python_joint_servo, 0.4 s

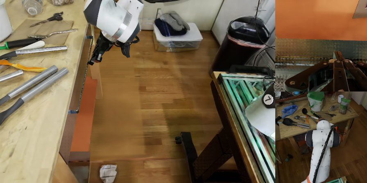R joints -23 47 3 -100 72 168 -96, 678 -275 91, 54 4 -84, -8 100 -1, 0. Camera 496 359 630, -4 -66 -75, -100 -1 6
arm.servo_j([-0.400, 0.814, 0.049, -1.739, 1.265, 2.929, -1.676])
arm.gripper.move(0.000)

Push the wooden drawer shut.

arm.servo_j([-0.427, 0.792, 0.070, -1.780, 1.304, 2.939, -1.734])
arm.gripper.move(0.040)
